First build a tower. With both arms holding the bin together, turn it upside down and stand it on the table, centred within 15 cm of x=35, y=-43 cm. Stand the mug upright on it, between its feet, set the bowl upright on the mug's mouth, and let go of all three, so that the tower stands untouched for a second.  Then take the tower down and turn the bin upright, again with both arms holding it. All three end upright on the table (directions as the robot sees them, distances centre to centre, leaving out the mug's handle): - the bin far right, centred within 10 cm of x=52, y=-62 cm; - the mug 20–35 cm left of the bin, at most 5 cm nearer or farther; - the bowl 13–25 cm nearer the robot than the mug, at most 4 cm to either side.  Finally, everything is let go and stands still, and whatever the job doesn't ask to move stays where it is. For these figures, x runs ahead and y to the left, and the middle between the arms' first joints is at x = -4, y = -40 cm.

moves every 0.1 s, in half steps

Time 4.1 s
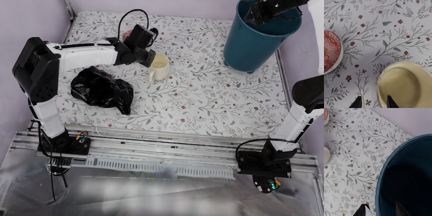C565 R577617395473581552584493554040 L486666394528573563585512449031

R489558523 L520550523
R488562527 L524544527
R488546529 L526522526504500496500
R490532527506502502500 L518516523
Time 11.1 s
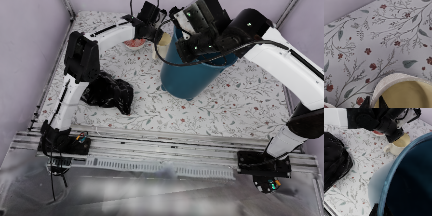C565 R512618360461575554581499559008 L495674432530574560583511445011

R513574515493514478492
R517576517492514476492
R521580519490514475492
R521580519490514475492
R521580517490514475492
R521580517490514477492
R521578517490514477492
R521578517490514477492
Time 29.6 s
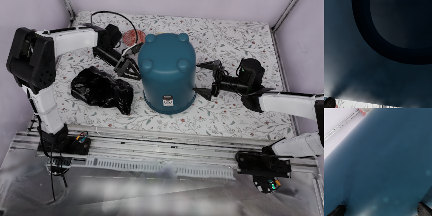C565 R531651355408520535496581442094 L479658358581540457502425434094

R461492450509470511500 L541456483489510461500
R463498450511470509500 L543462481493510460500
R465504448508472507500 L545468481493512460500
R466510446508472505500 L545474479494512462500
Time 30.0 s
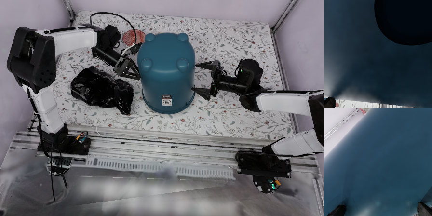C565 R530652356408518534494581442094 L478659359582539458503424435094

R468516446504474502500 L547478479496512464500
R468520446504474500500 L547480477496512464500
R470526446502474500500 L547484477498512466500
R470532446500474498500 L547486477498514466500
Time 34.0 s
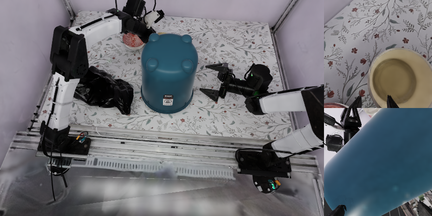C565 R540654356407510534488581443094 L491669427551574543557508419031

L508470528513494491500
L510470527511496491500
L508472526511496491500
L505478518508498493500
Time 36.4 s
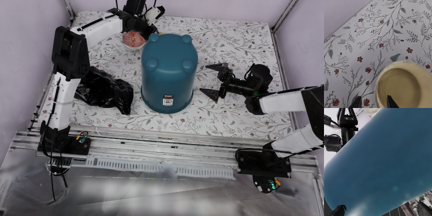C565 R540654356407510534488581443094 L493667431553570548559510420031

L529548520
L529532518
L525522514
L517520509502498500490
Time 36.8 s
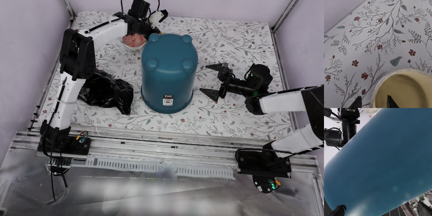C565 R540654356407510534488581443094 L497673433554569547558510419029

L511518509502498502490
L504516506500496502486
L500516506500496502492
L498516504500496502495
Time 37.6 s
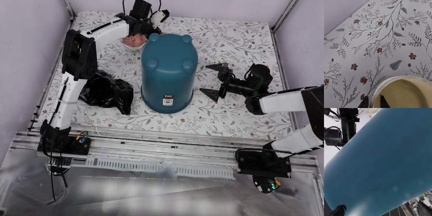C565 R540654356407510534488581443094 L498673434555568548559510420014

L496514500498498502486
L496514498496500504490
L496514498496500502490
L496514498496500502490
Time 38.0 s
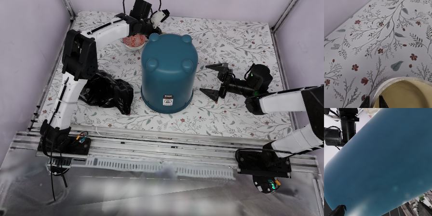C565 R540654356407510534488581443094 L499673434554568549559511420011

L504468506506500496490
L513420515515502489490
L519374521525502482490
L524328529535502476490
L526330526535504476490
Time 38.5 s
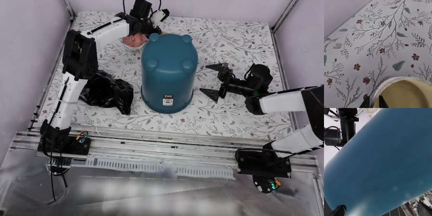C565 R540654356407510534488581443094 L498672435553568551560512421011

L526334526534504474490
L523350521531504476490
L523334517533506476490
L521334517533506476490
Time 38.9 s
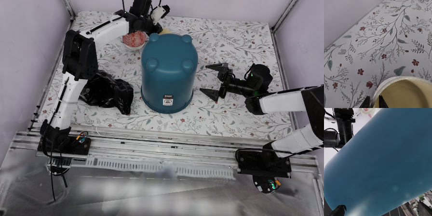C565 R540654356407510534488581443094 L499668436554566552560513421011

L521336517533506476490
L521346515531506476490
L521354513529506478490
L521354513529506478490
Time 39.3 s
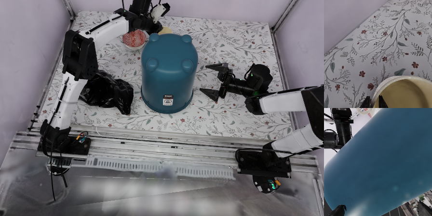C565 R540654356407510534488581443094 L499666437555565553560513421011

L521354513529506478490
L521334513533506476490
L516356507527506478490
L510358495523506480491
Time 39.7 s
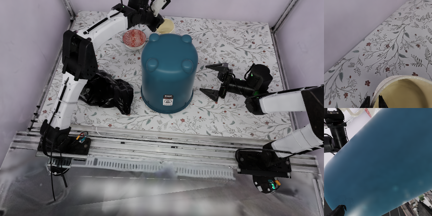C565 R540654356407510534488581443094 L501657439558559557561516422010

L503362488517504485491
L490354475513504487491
L478344465511504489491
L457338451508502493491
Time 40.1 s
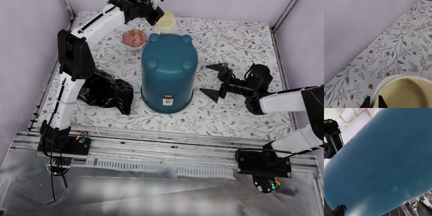C565 R540654356407510534488581443094 L500647438559556559561517423010

L465362456508504493491
L451366455506502496491
L437380452502502498491
L422390443
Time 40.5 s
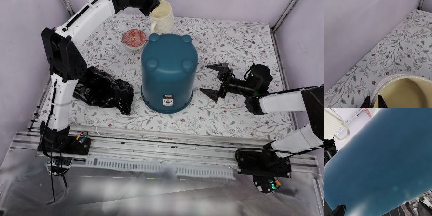C565 R540654356407510534488581443094 L494629432559554559561517423010

L414384433498504502491
L413380423498504502491
L418392415496506502491
L422406413494506504491
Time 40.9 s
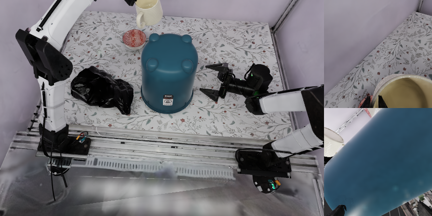C565 R540654356407510534488581443094 L482614425558555560562518424010

L424416409492506505491
L424416407492506505491
L429412398494504502491
L437410390496504500492
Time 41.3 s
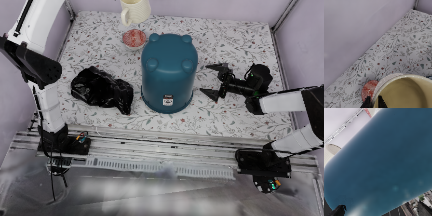C565 R540654356407510534488581443094 L470601413556558559562518423009

L458412376496506496492
L475414367498508494492
L502430376498510494492
L525448384496510494492
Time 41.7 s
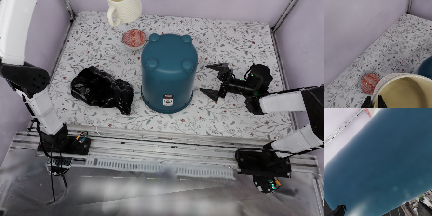C565 R540654356407510534488581443094 L466587396559556558560519422009

L536464401494508494492
L547486421490502495492
L550496435490498497492
L554498440492496497492
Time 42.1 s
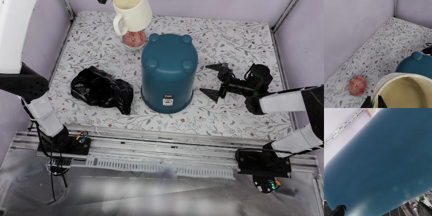C565 R540654356407510534488581443094 L473584384563556554555516418009

L563496446496498494492
L567496456498496494492
L566496466499496492492
L575496477501494490492
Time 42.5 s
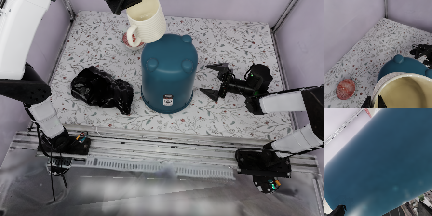C565 R540654356407510534488581443094 L485584372566557549552513416009

L583498489503494490492
L580502503503494490492
L585516519501494492492
L584530529500492494492
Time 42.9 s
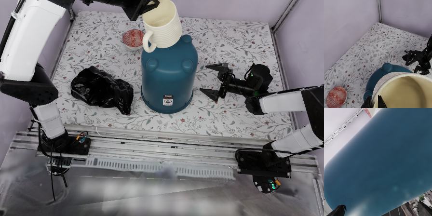C565 R540654356407510534488581443094 L496585369568555548551512415009

L571542538498492500492
L559552538496492504492
L540552533494492506492
L526550524495492508493
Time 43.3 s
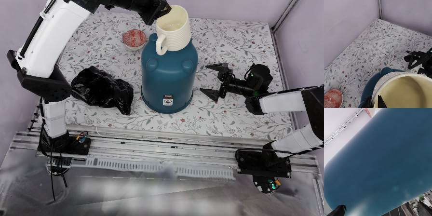C565 R540654356407510534488581443094 L504592373565559548551512415009

L515548515493494510493
L508548507491496511493
L506554506489496513493
L506556506489496515493
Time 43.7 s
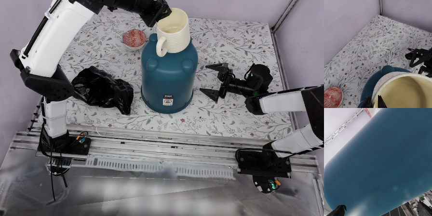C565 R540654356407510534488581443094 L504595373563561547551512415009

L506558506489496515493
L508560505489496515493
L506556506489496515493
L506554504489496513493
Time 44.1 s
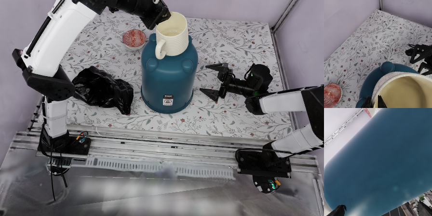C565 R540654356407510534488581443094 L504598373561565546551512415009

L506558504489496515493
L506548506491496513493
L506544506493496510493
L508542505493496508493
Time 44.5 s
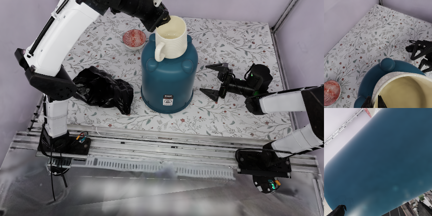C565 R540654356407510534488581443094 L503601373559568544551511415009

L508534505494496506493
L506530506494496506493
L506526506496496504493
L506524504496496504493
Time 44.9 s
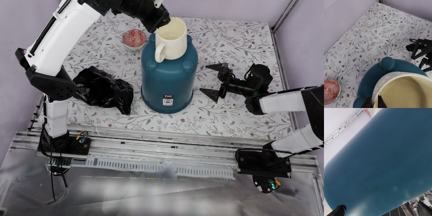C565 R540654356407510534488581443094 L503603373558569544551511415009

L506524504496498504493
L504506502
L504504502
L504504502
L504504502
L504504502
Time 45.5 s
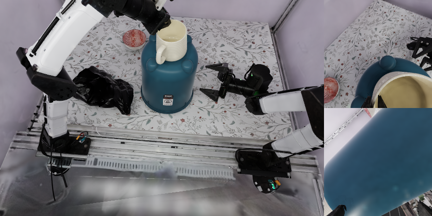C565 R540654356407510534488581443094 L504604373557570544552511415008

L502504502
L502504502
hold
hold
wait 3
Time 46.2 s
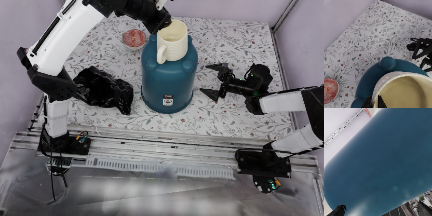C565 R540654356407510534488581443094 L504604373557570544552510415008

hold
L498504500
L498504498
L498504498
L498504498
L498502500500500502523
L500500502500500500523
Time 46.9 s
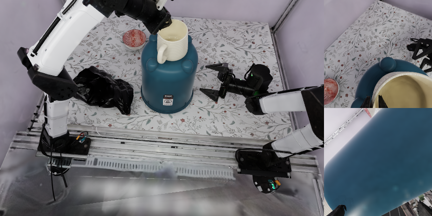C565 R540654356407510534488581442094 L505604373557569544552510415010

L494474500504500494520
L488450499509500487500
L478436495511498485500
L470434494511498485500
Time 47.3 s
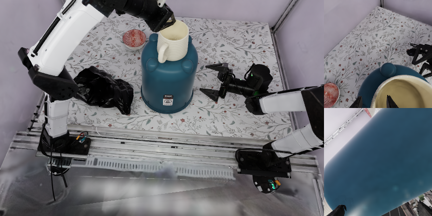C565 R540654356407510534488581442094 L506602374560566546553511416030

L459428485509498487500
L453426481509498487500
L451420479511498485500
L448412477513498483500
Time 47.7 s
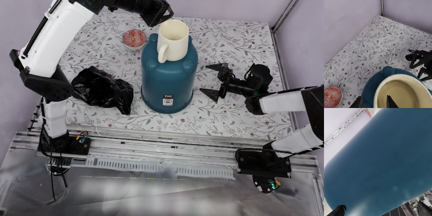C565 R540654356407510534488581442094 L503593373564559549553511416030

L431448514505496484500
L413494554495492486500
L404554590482490493500
L413582604478490495500
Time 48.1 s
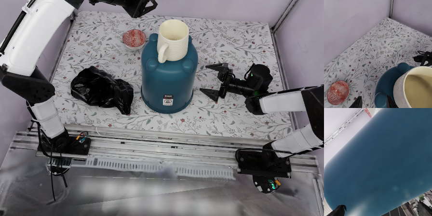C565 R540654356407510534488581442094 L492593380563558552559507420030

L432598595476496496500
L439606584476500496500
L439602580477502491500
L437600584481500489500
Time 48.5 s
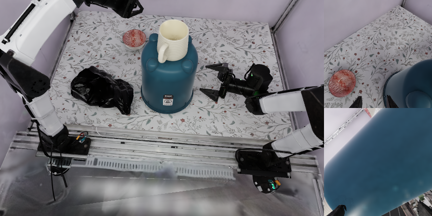C565 R540654356407510534488581442094 L478612399560564548566495425030

L440610588481500489500
L442620590481500489500
L442626588481498487500
L439626586481498487500
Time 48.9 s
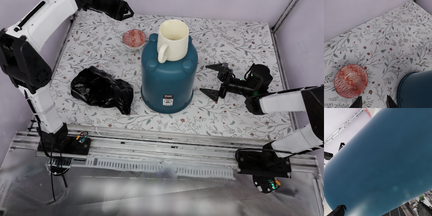C565 R540654356407510534488581442094 L467630415560566545570485430030

L439624582483498485500
L439622582485498485500
L441630578487496483500
L443632574487496483500
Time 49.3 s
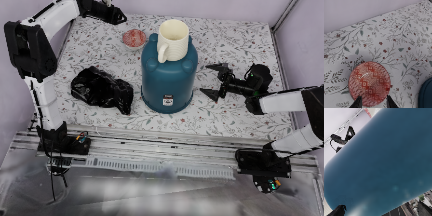C565 R540654356407510534488581442094 L458647429561566545573477435030

L456628565489496483500
L468618556491498485500
L496592536493500486500
L519568519495502490500
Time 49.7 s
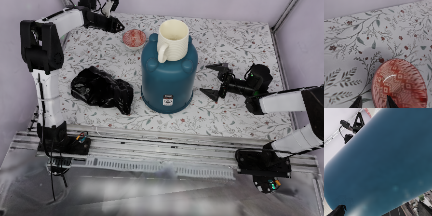C565 R540654356407510534488581442094 L451671440562565544574470440030

L522530507499504490500
L516504499499504492500
L512494493498504494500
L509498487496504494500
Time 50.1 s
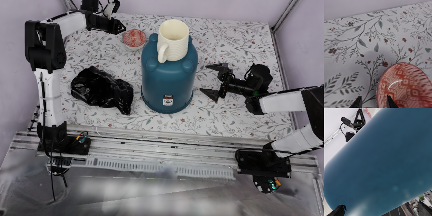C565 R540654356407510534488581442094 L452673442562563546574470440030

L509500485494504494500
L509500485494504494500
L507502486494504496500
L505504486494502498500
